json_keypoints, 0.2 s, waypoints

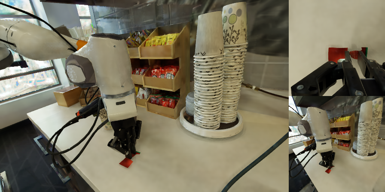R 405 -225 9, 0 1 -100, 98 18 0, 19. Camera 202 -516 338, 66 64 -38, 66 -74 -12
{"arm": {"points": [405.3, -225.5, 129.2, 385.6, -228.4, 9.2, 424.2, -221.2, 9.1]}}

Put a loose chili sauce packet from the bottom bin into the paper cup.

{"arm": {"points": [405.1, -226.0, 114.6, 385.5, -228.8, -5.3, 423.8, -221.8, -5.4]}}
